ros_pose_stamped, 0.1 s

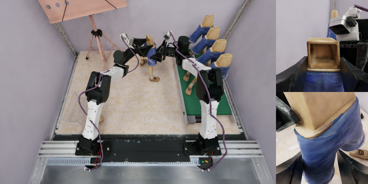R 532 -47 200, 26 96 -3, 92 -26 -29, 59. L 551 -19 279, 41 -78 47, -89 -46 1, 55. Camera -117 19 860, 50 3 -87, 0 -100 -4
right_pose: {position: {x: 0.5317, y: -0.0470, z: 0.2000}, orientation: {x: -0.629, y: -0.349, z: -0.484, w: 0.498}}
right_gripper: {position: 0.0587}
left_pose: {position: {x: 0.5509, y: -0.0190, z: 0.2794}, orientation: {x: 0.444, y: -0.263, z: 0.730, w: 0.448}}
left_gripper: {position: 0.0554}

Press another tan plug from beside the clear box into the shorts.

right_pose: {position: {x: 0.5295, y: -0.0451, z: 0.2001}, orientation: {x: -0.624, y: -0.356, z: -0.482, w: 0.502}}
right_gripper: {position: 0.0181}
left_pose: {position: {x: 0.5504, y: -0.0205, z: 0.2807}, orientation: {x: 0.450, y: -0.270, z: 0.726, w: 0.444}}
left_gripper: {position: 0.0149}
